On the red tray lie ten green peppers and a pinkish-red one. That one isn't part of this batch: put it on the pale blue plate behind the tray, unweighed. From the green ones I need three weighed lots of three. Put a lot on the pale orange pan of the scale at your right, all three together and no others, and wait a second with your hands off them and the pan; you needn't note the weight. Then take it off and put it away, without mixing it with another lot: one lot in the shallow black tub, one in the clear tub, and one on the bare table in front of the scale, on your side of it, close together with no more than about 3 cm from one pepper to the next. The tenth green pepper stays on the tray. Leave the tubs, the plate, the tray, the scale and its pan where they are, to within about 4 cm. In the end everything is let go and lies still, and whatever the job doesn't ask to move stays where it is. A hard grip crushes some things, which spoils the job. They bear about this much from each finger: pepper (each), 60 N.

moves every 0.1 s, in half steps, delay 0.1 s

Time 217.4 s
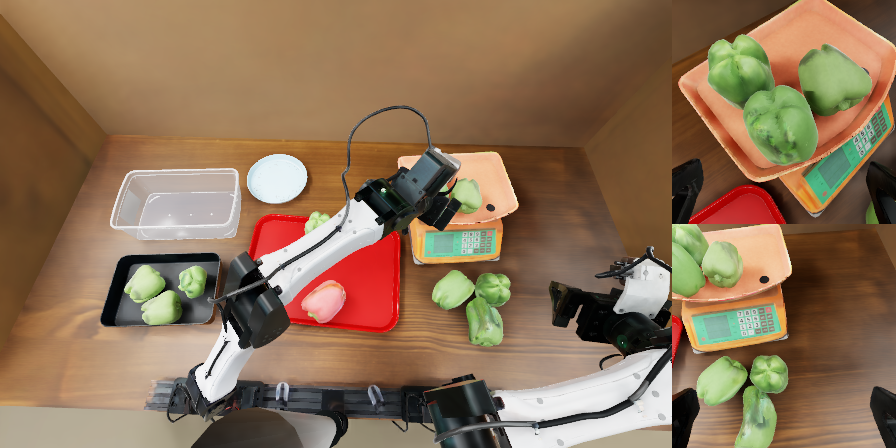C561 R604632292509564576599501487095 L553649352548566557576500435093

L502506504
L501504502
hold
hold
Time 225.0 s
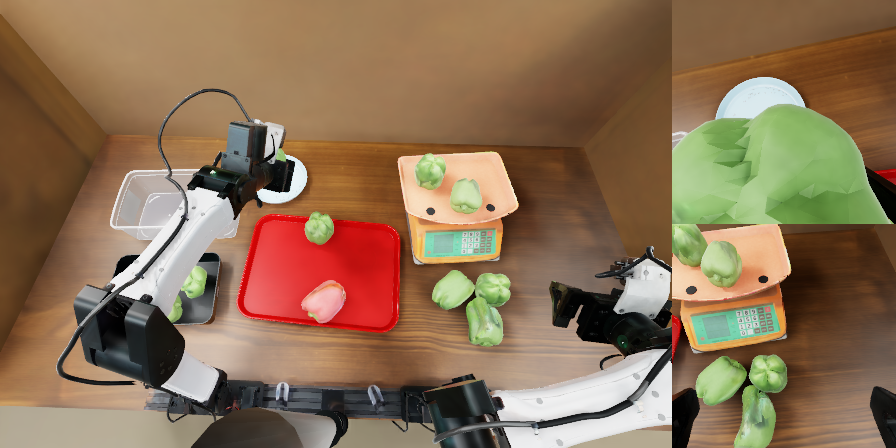C561 R604632291509564576599501487095 L458647372509568572597510479073

L339474484498492512500
L341470485498492510500
L344462490499492509500
L346452500500494511500
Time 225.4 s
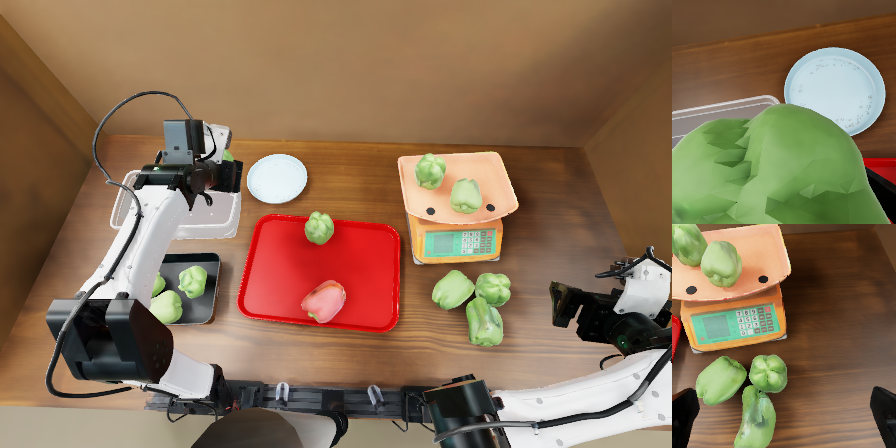C561 R604632291509564576599501487095 L429649370497574567598514489073

L346454506499494509500
L346478506492494508500
L346490506488494507500
L360524507484494503500
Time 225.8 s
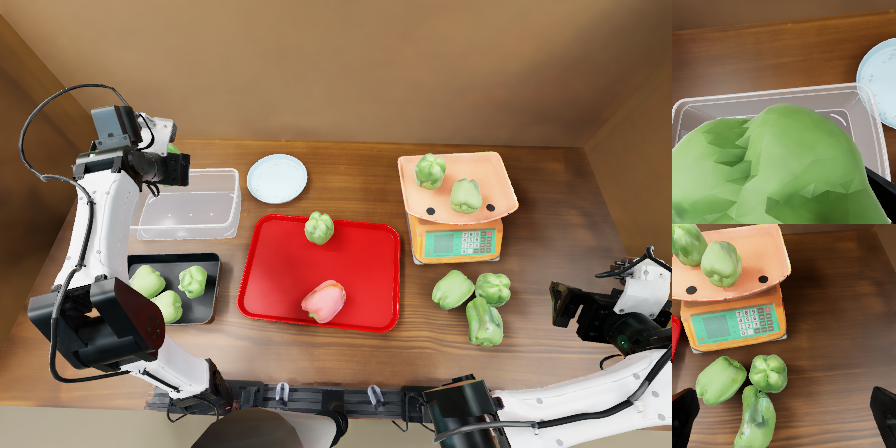C561 R604632291509564576599501487095 L400647371487579560599517498073

L372550506480494498500
L410594503471494488500
L440620506467492484500
L470630506468492481500
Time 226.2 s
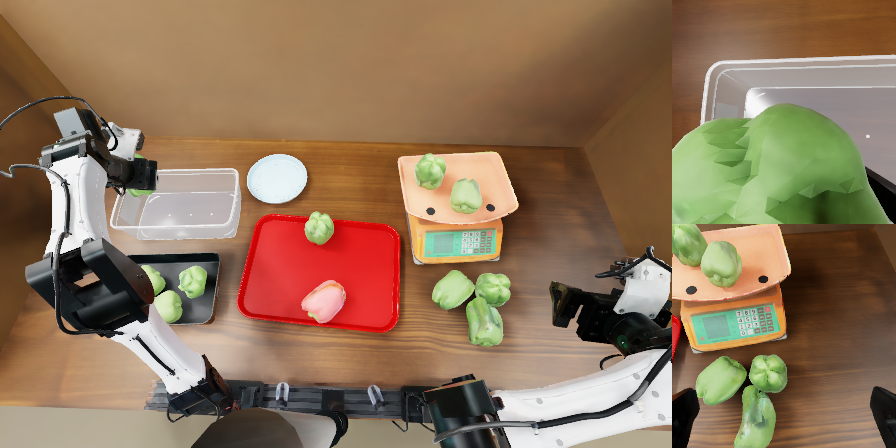C561 R604632291509564576599501487095 L382664371488589543599512503073

L483626507470490480500
L486602502478490483500
L486580502484490487500
L487552499490492491500
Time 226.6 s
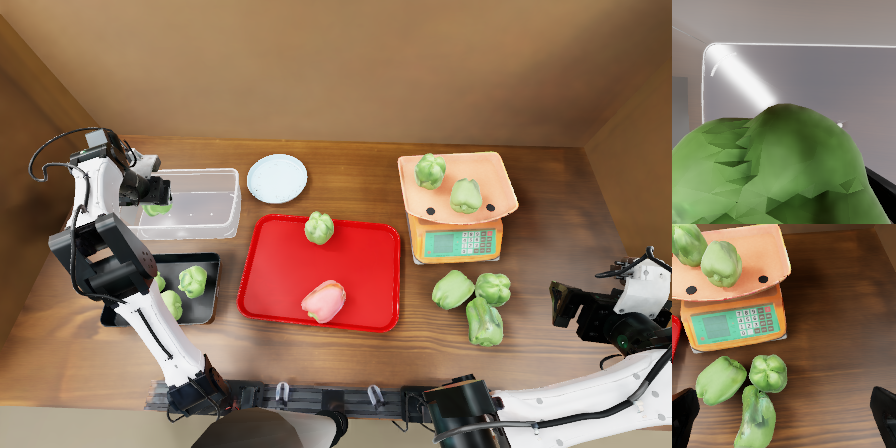C561 R604632291509564576599501487095 L381688372496597525600503504073

L487536499493494494500
L490524498496496495500
L491518495496496495500
L493512494497496497500
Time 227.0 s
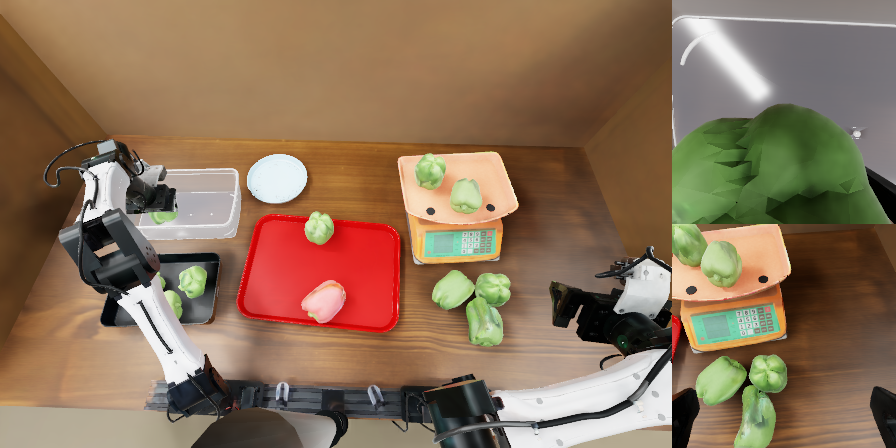C561 R604632291509564576599501487095 L380696371499598519600500505073

L493508494498498496500
L492498497
L492492497
L493488499
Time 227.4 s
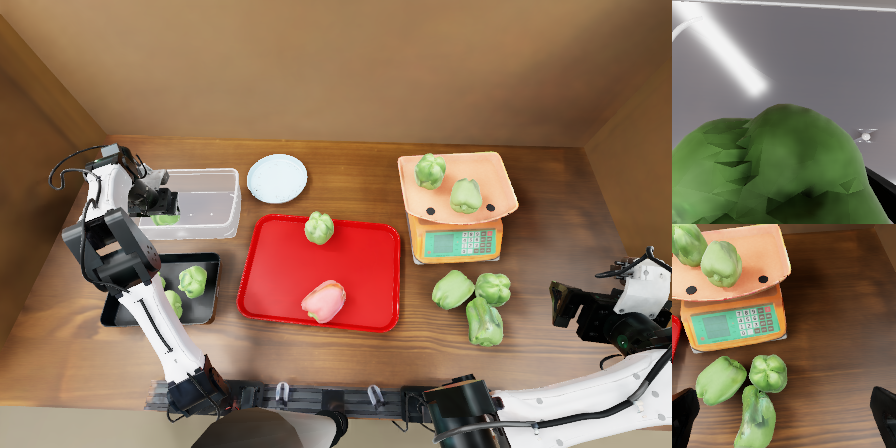C561 R604632291509564576599501487095 L380699371500598517600499505073

L493486499
L495486498
L495486498
L496486500
L498486501
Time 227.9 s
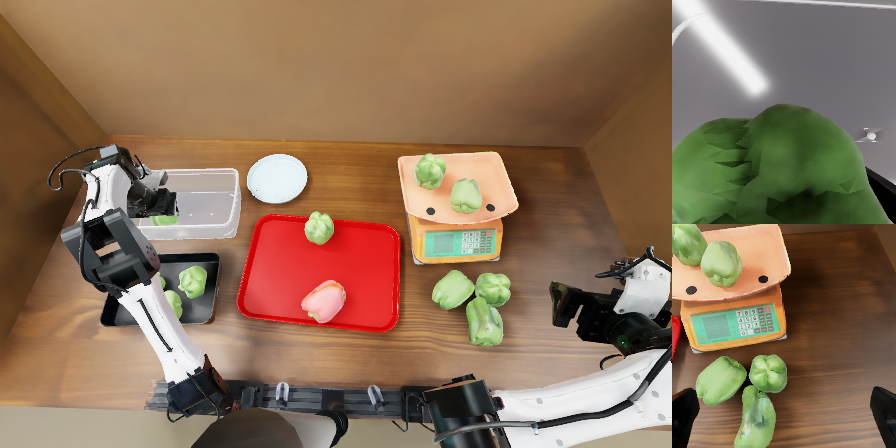C561 R604632291509564576599501487095 L379699370500599517600499506073

L502488504
L503490503
L502490504
L501490502
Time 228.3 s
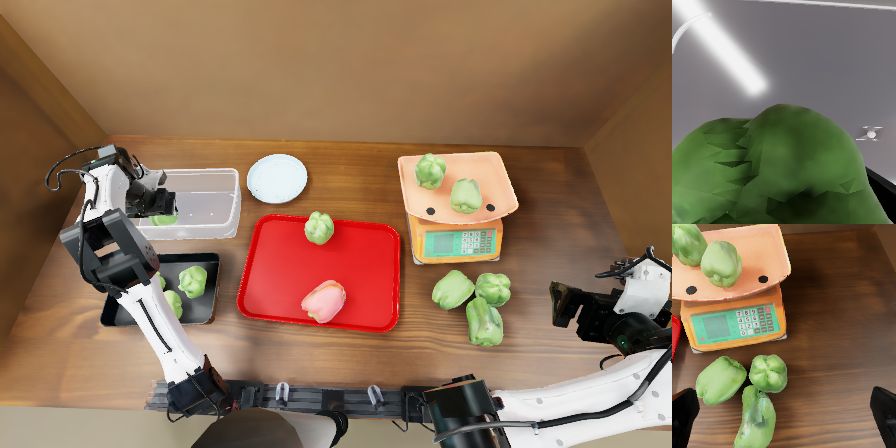C561 R604632291509564576599501487095 L379699370501598518600498506073

L501490502
L501492502
L500492500
L500494500
L500494500
L500494500
L500494500
L500494500
L500494500
L500494500
L500496500
hold
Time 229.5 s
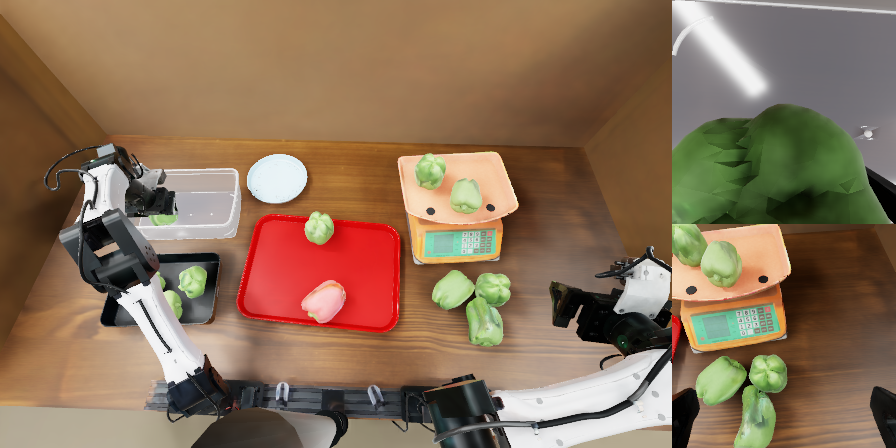C561 R604632291509564576599501487095 L379698371500598518600498506073

hold
hold
hold
L500504500498500501521
L500502500498500501521
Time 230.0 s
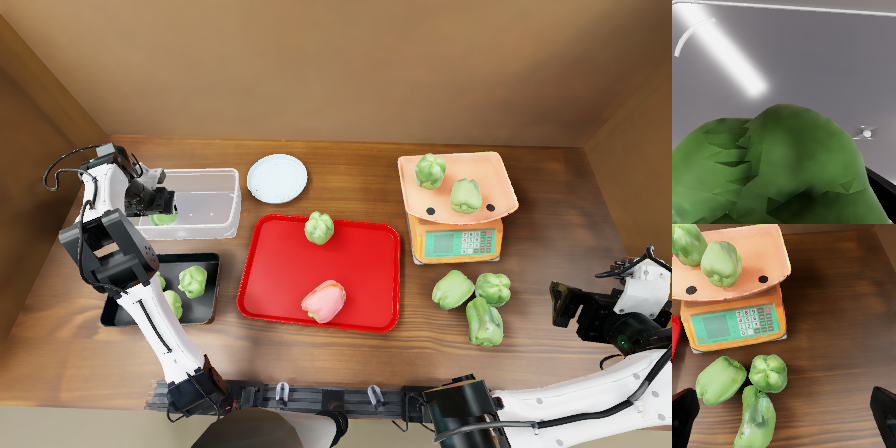C561 R604632291509564576599501487095 L379697371500598519600498506080

L500502500500500500513
hold
hold
L502504499
